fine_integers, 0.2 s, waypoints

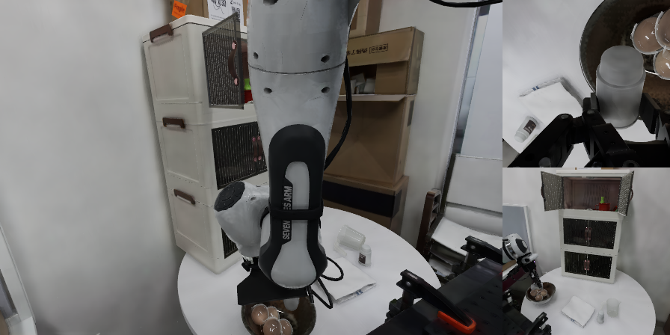R 428 179 142, 9 -47 -88, 59 73 -33, 43. Camera 22 472 612, 86 -43 -29, -46 -88 -5
42793,17887,14234,8625,27071,-6325,4294

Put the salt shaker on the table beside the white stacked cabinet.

46332,14790,15867,5556,28059,-7095,302
